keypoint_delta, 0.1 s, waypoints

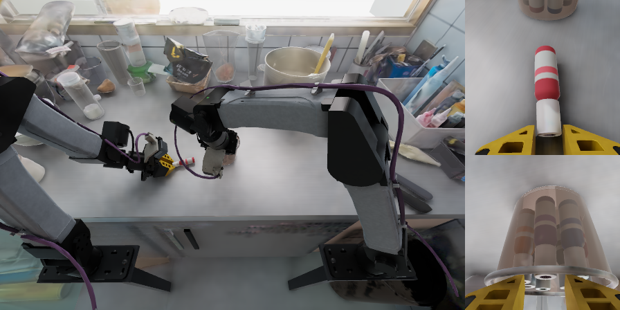R -23 457 397, 12 86 50, -97 1 23, 25. L -202 534 375, 81 53 24, 29 -1 -96, 15. Camera 546, 1 79 62, 100 -1 0

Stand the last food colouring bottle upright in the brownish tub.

R500492501495500501504500499 L500494501498501508503500492
